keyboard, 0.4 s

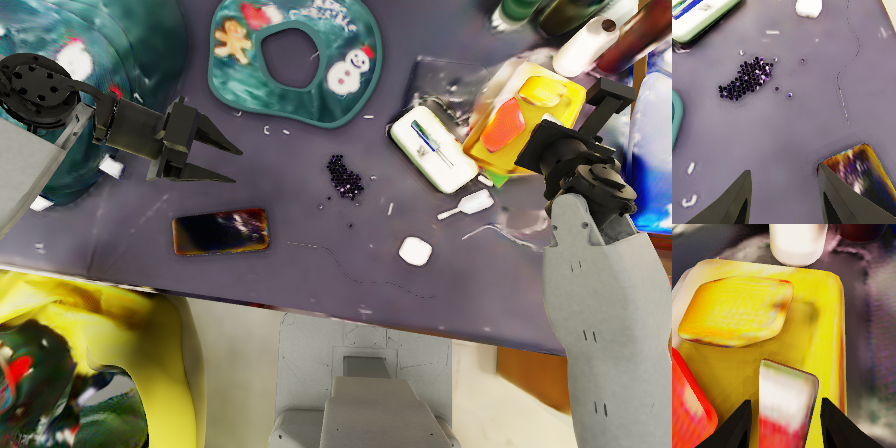R 329 531 210, 27 70 67, 93 0 -37, 39. L -160 461 141, 74 64 -18, -23 0 -97, 40. Camera 583, -2 99 12, 100 3 0

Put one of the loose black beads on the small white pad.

R> a1 r24 s5 q1 z2 L> d32 f15 s14 i3 e4 j10 x1
